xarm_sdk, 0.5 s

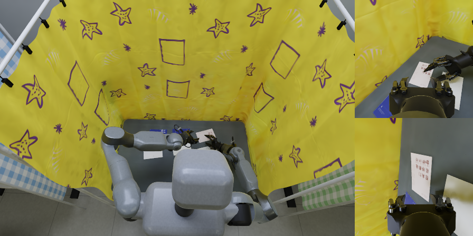R 551 -169 48, 61 57 -55, -56 -19 -81, 69. L 521 -83 176, 54 -50 -68, -76 -64 -13, 61. Camera -106 15 1444, 52 2 -86, 4 -100 -1
right.set_servo_cartesian([551.2, -169.1, 47.9, -124.1, 11.6, -54.9])
right.set_gripper_position(658)
left.set_servo_cartesian([520.5, -83.4, 176.2, -168.9, -46.2, -57.8])
left.set_gripper_position(578)

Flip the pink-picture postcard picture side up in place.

right.set_servo_cartesian([514.6, -177.7, 90.5, -124.1, 11.7, -54.9])
right.set_gripper_position(663)
left.set_servo_cartesian([520.5, -83.3, 176.1, -168.9, -46.2, -57.8])
left.set_gripper_position(569)
